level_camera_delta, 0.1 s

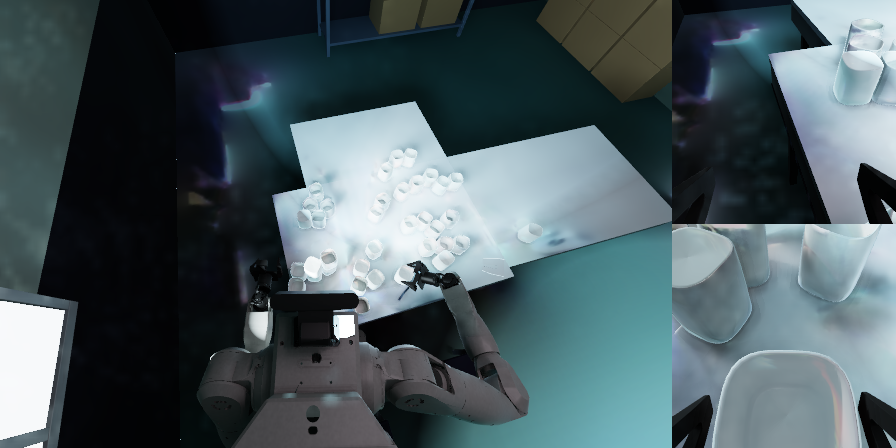R 358 1267 345, -74 58 35, 43 0 90, 89. L -296 1172 377, -3 37 93, 100 2 3, 89. Camera 1348, 1 90 43, 100 -1 0

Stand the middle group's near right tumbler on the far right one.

R500500500500500500494
